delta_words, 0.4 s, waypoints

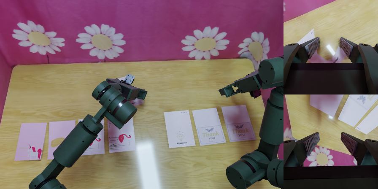R 310 817 450, -18 93 33, -87 0 -50, 61. L -27 913 499, 24 85 48, 90 0 -44, 60. Camera 929, 0 89 46, 100 0 0

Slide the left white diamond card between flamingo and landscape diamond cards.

R right 0 tipaway 0 close 1 L right 22 down 1 near 11 cw 3 open 1
